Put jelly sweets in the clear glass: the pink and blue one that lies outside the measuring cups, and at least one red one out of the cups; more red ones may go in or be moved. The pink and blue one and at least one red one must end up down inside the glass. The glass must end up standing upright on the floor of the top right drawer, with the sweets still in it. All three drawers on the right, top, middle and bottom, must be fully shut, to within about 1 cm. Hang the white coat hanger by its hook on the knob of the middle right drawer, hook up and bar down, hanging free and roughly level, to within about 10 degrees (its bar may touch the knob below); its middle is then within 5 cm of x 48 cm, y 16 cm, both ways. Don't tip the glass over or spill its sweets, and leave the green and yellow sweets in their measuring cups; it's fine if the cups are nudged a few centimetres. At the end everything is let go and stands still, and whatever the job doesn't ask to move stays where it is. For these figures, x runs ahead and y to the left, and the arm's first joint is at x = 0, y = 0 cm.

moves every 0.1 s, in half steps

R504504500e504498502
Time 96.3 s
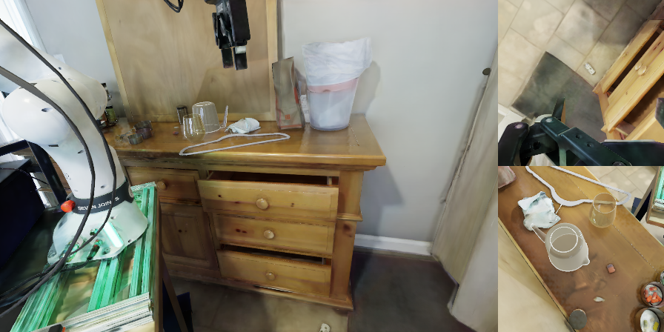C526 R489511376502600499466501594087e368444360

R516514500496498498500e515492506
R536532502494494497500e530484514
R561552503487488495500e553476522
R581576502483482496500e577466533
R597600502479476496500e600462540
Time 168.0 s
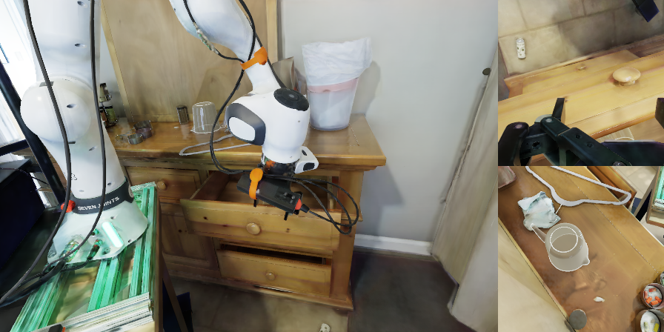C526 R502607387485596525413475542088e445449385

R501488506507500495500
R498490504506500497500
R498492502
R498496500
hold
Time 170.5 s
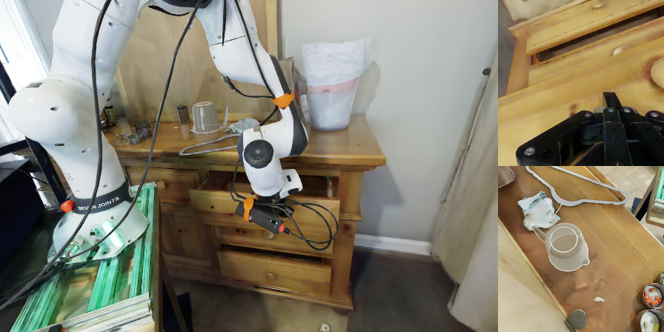C526 R510631414513588546417484554000e464468391

R529544609512498499500
R527544609514498498500
R527544609514498498500
R525544610514498498500
R525544606512498499500
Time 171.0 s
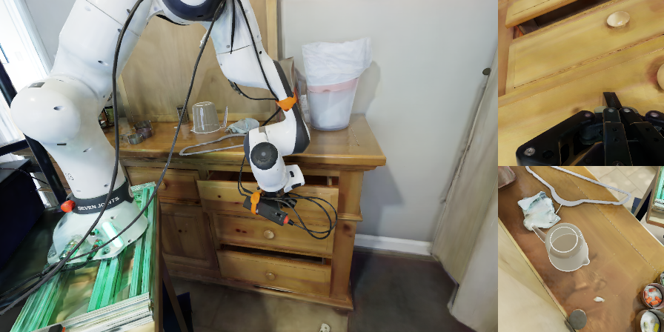C526 R515633431515583554417481552000e466473395

R523544604510498499500
R519540592508498499500
R516538583
R511536573504498502500
R510534567
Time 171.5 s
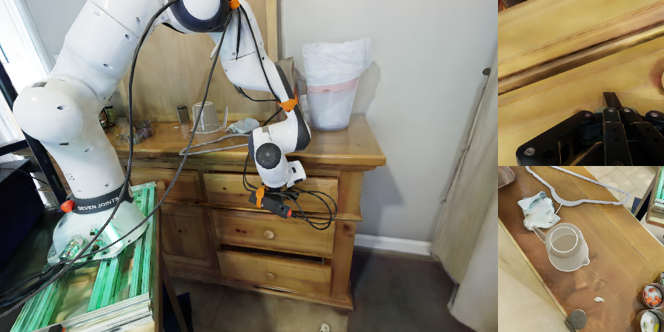C526 R519634444517579559416480550000e467477399

R507534558
R504534552500502504500
R501534540
R500532534
R497536525
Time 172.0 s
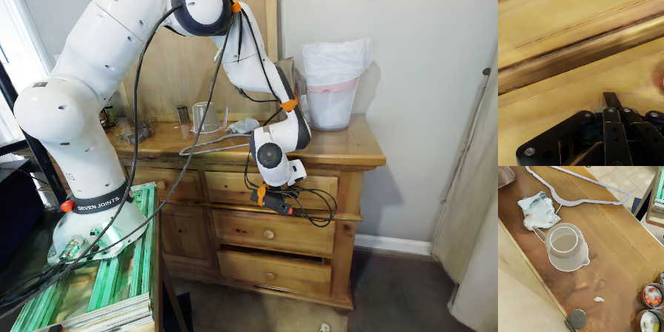C526 R520634448517578560416480550000e468479400

R494542515
R489556489
R482570466
R481570458
R482586448500500502500
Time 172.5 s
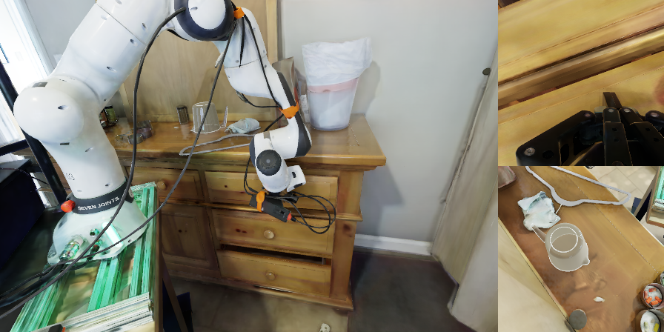C526 R519638445517578560416479550000e470482400

R479598446
R480600450
R484612466500500502500
R490622481502498500500e527606527
R493632493504498500500e524620535
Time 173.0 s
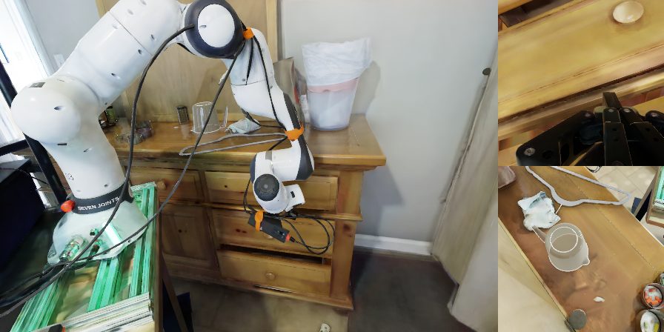C526 R517651438518575563416478550000e474491398

R492618497
R493622507500496502500
R494624517500496500500
R496608517
R497600529500498500500e492600551
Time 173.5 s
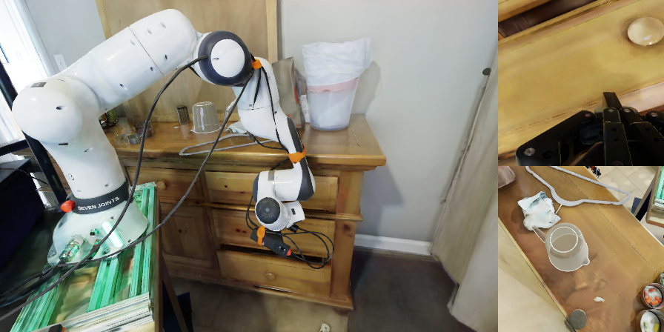C526 R518665440519572567416477549000e477505401

R499590540502498502500e485594556
R500576546
R496566547497496504500
R495554541495498505500
R494548535495498507500
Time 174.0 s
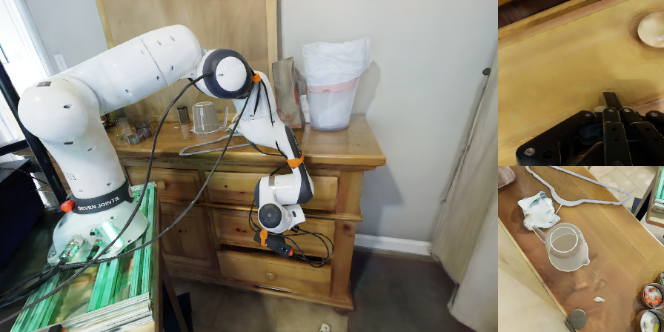C526 R521670448520570569415477547000e476513406

R493544529495500507500
R493542527493500507500e477540543
R491540527495500507500e477538543
R489538528495498507500
R483532510497498506500
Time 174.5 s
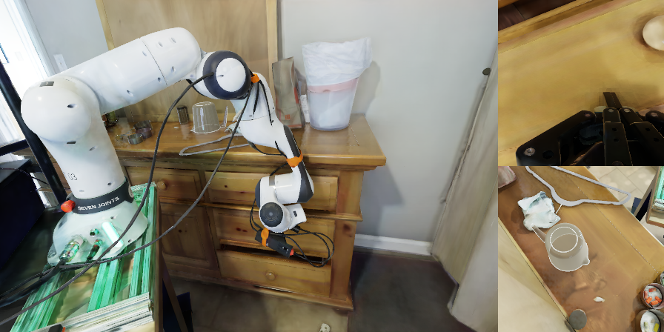C526 R522671448520571568415478548000e475514408

R477528493497498506500
R470518467
R465512448
R460510438497500506500e495494509
R455478425497498506500e495462505
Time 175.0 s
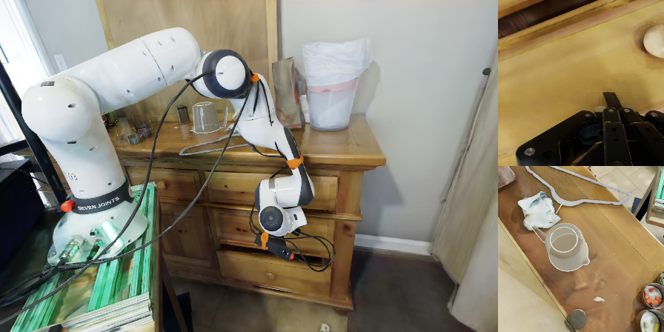C526 R521671443520570568415477548000e475513408

R452448417497498504500
R456452435495498505500
R459464459495496505500
R461482481497496506500
R461500491497494506500
